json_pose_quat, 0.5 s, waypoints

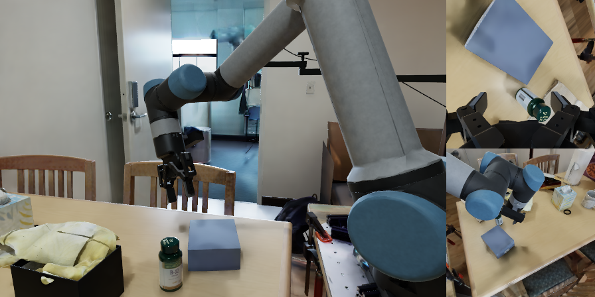R 486 -152 157, -31 32 -89, -70 56 44, 85. Camera 253 522 443, 18 -96 -22, -98 -19 1
{"arm": {"position": [0.486, -0.152, 0.157], "rotation": [0.072, 0.417, -0.879, -0.219], "gripper": 0.085}}

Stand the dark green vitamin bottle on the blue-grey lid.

{"arm": {"position": [0.469, -0.032, 0.155], "rotation": [0.004, 0.520, -0.854, -0.008]}}
